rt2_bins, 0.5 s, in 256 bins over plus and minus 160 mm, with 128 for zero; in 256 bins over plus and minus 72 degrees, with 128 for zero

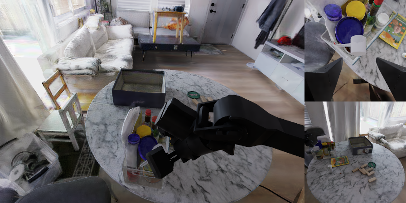R 440 233 207, 43 -3 -90, -9 -100 -1, 66. Camera 300 447 595, 59 -52 -63, -62 -78 6

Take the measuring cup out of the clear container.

0 141 127 102 127 127 127 60
